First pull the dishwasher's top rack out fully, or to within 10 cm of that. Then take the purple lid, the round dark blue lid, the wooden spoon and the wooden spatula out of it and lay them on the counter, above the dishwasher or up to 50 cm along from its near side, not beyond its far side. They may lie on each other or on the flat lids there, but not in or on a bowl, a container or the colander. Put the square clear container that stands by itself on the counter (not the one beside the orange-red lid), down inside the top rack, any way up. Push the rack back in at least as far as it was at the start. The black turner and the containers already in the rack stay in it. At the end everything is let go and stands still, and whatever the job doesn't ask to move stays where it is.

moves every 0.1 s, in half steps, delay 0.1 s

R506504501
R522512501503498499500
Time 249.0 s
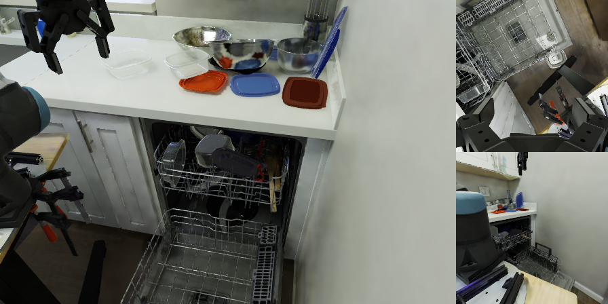C540 R429558378499600500437499422085

R549528503504496498500
R579548506506492497500
R611574511510488494500
R639600519513486494500
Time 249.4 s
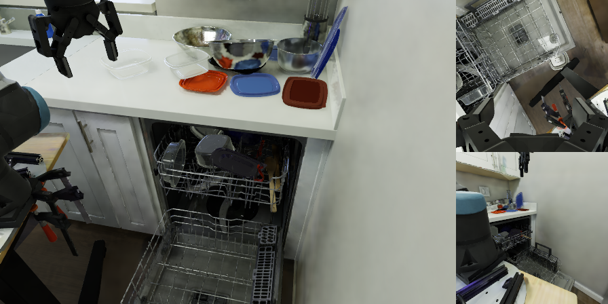C540 R436562378500600501438501421085

R661628528517482491500
R675654540519480490500
R683680554519478490500
R639646547516482493500
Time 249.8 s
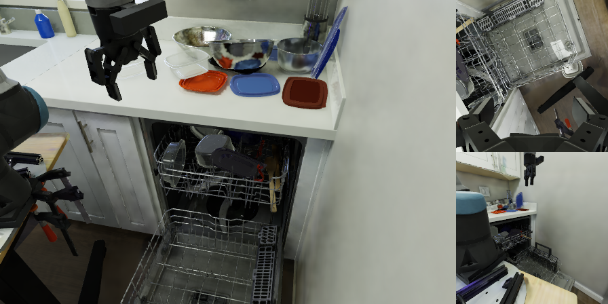C540 R456577381504600508444509417085

R636664560517482491500
R631684573518480492500
R632714592522476490500
R599676577517480494500
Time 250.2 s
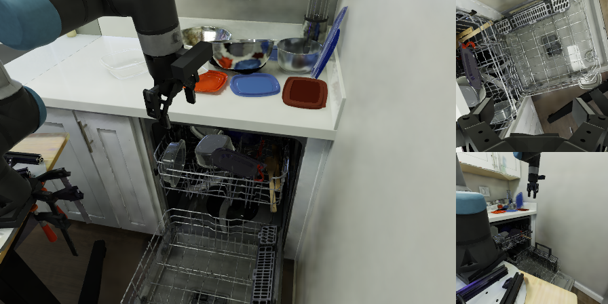C540 R474597389507599515452517414085

R589692590518480492500
R576706601520478493500
R567730617521476491500
R547686596517480494500
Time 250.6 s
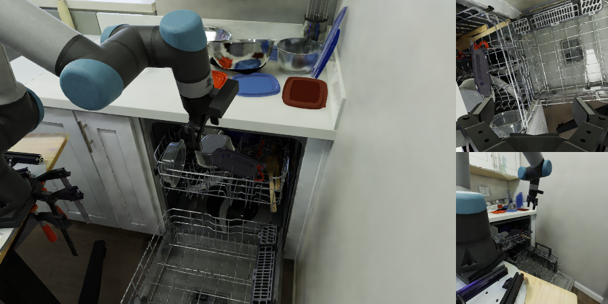C540 R486620399509597524460526412085

R530692605518480492500
R512694608520480493500
R496702615520478493500
R483704619520478493500
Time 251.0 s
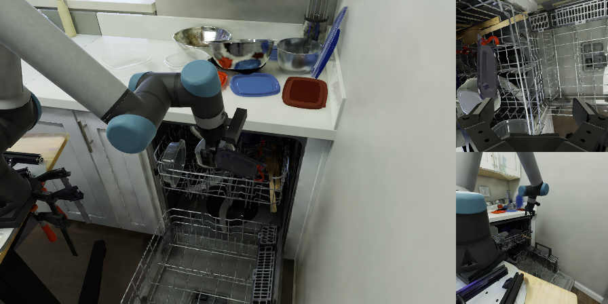C540 R490643412510594532469534411085

R468694616520480493500
R458674605517480494500
R455648592516484496500
R456618574513486498500
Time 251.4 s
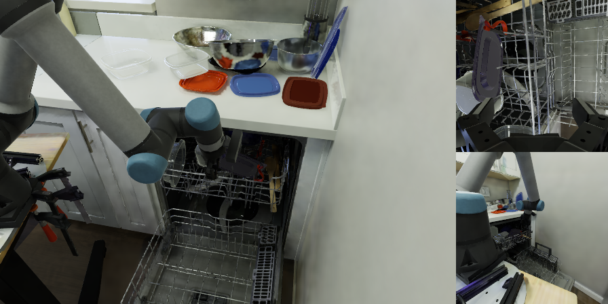C540 R488666425510591540477542412085

R463586553510490499500
R471556534505494499500
R479534520
R487518511
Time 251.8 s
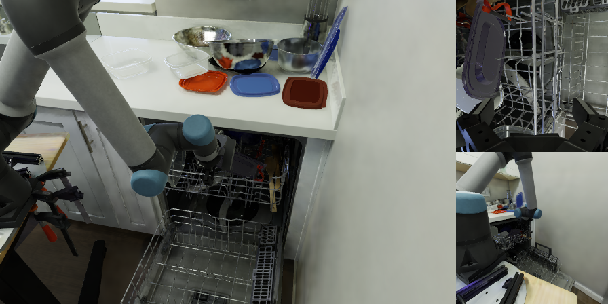C540 R484675431510589544481545413085

R490510506
R491506504
R492504502
R495504501
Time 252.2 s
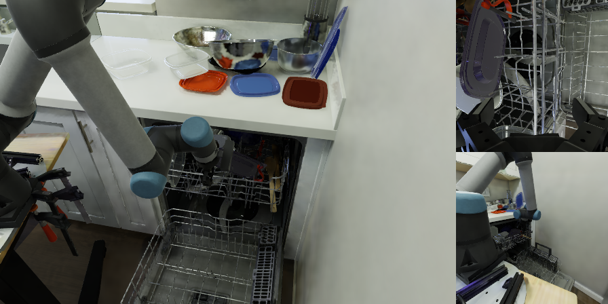C540 R483676432510589544482545413085

hold
hold
hold
hold
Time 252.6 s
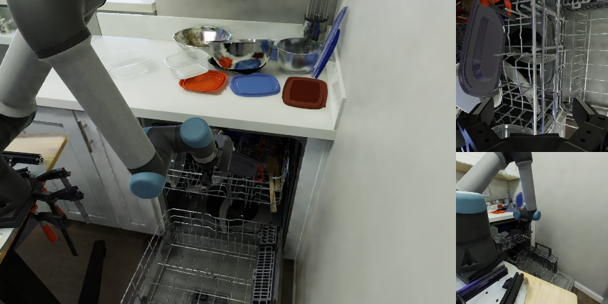C540 R483677432510589544482545413085

hold
R502508504500500500460
R504520509500500500460
R504530514500500500460
R506538517
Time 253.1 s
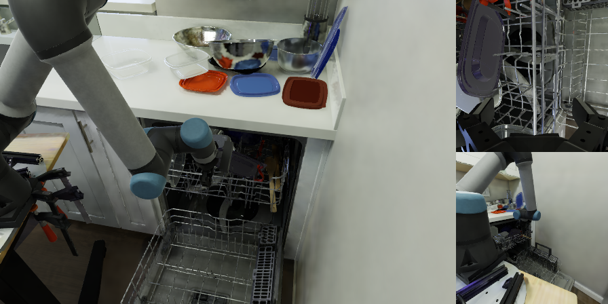C540 R483678432509589544481545413070

R505542519500500500460
R505540519500500500475
R505540519500500500485
R505540519500500500485
